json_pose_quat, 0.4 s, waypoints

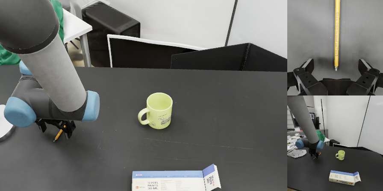R 544 113 24, 0 0 -100, -27 -96 0, 85. Camera -76 -201 821, 71 3 -70, 4 -100 0
{"arm": {"position": [0.544, 0.113, 0.024], "rotation": [0.002, -0.990, 0.138, 0.000], "gripper": 0.085}}

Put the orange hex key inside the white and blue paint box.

{"arm": {"position": [0.542, 0.114, 0.021], "rotation": [0.001, -0.990, 0.139, 0.004]}}
